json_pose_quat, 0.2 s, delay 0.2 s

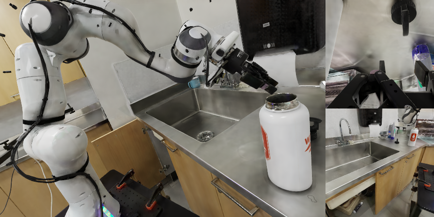R 493 -490 200, 4 -67 -74, 100 5 0, 50. Camera -67 -581 400, 65 69 -31, 61 -72 -32
{"arm": {"position": [0.493, -0.490, 0.200], "rotation": [0.262, 0.643, 0.677, -0.245], "gripper": 0.050}}

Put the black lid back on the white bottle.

{"arm": {"position": [0.517, -0.513, 0.149], "rotation": [0.230, 0.597, 0.744, -0.192], "gripper": 0.044}}
